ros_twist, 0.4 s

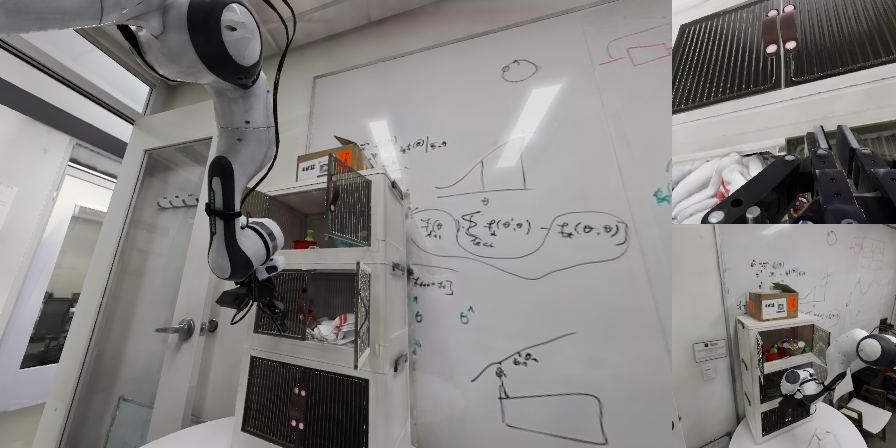R 728 96 347, 58 -21 -79, 35 94 1, 13. Camera 89 -376 448, 86 43 26, 44 -90 5

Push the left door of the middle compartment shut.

twist: {linear: {x: -0.064, y: 0.001, z: 0.016}, angular: {x: 0.02, y: 0.05, z: 0.00}}
gripper: {position: 0.073}
